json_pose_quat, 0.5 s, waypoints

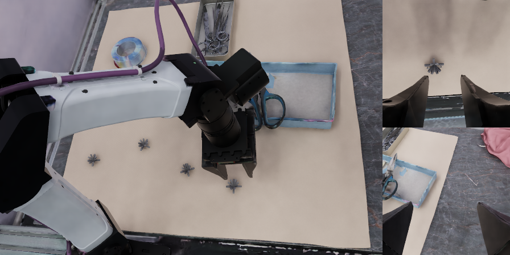R 275 -151 233, 90 39 -19, 40 -92 0, 87. L 190 115 47, 9 -7 -99, 17 -98 8, 40. Camera -82 -29 703, 45 32 -84, 24 -94 -23
{"right": {"position": [0.275, -0.151, 0.233], "rotation": [0.130, -0.756, -0.156, -0.622], "gripper": 0.087}, "left": {"position": [0.190, 0.115, 0.047], "rotation": [0.038, 0.994, 0.088, 0.044], "gripper": 0.040}}

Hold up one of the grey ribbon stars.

{"left": {"position": [0.186, 0.117, 0.034], "rotation": [0.022, 0.997, 0.075, 0.026]}}
